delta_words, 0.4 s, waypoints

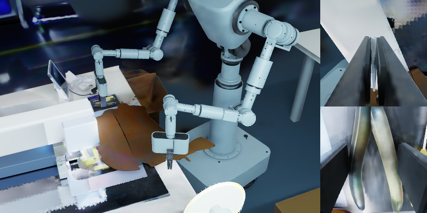R -334 1341 1887, -1 100 0, -32 -1 95, 48. L 44 1268 1292, 0 100 -1, -100 0 9, 5. Base. Head -15 53. Camera 1367, 0 59 81, 100 0 0

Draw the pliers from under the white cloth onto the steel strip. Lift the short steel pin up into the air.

R left 1 down 5 away 1 tipaway 0 open 12 L right 0 close 5 B500500500
